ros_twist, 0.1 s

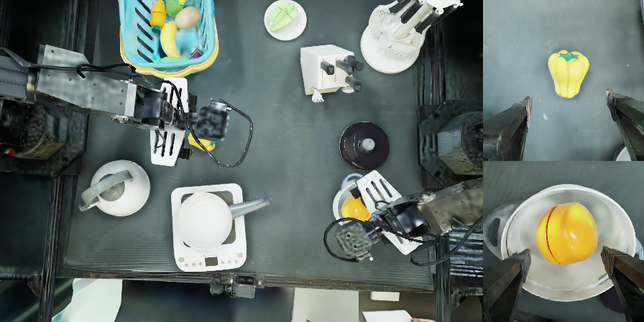R -142 -243 56, -4 6 -100, 84 54 0, 64. L -2 125 90, 0 -28 -96, -99 10 -3, 70. Camera -119 21 706, 10 0 -99, 4 -100 0

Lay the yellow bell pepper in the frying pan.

right_twist: {linear: {x: 0.106, y: -0.037, z: 0.117}, angular: {x: 0.03, y: 0.00, z: -0.24}}
right_gripper: {position: 0.063}
left_twist: {linear: {x: -0.001, y: -0.039, z: -0.139}, angular: {x: 0.01, y: -0.07, z: -0.16}}
left_gripper: {position: 0.070}
